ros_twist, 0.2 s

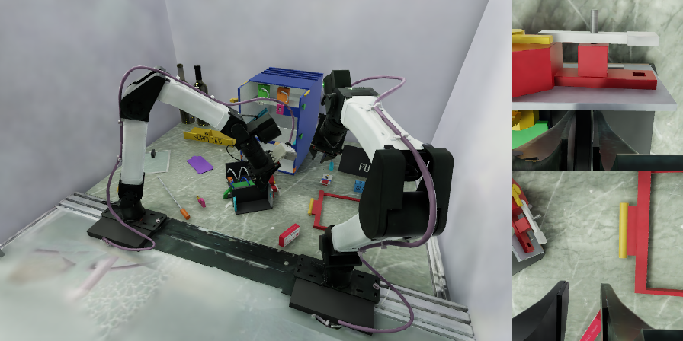R 230 -200 216, 61 21 -76, 5 -97 -22, 16. L 233 -35 59, 25 -39 -88, -83 -56 1, 8. Camera -447 -266 627, 77 29 -58, 35 -94 0

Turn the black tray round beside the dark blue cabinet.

right_twist: {linear: {x: 0.000, y: 0.000, z: 0.000}, angular: {x: 0.00, y: 0.00, z: 0.00}}
right_gripper: {position: 0.016}
left_twist: {linear: {x: 0.060, y: -0.005, z: 0.002}, angular: {x: 0.02, y: 0.02, z: 0.69}}
left_gripper: {position: 0.000}
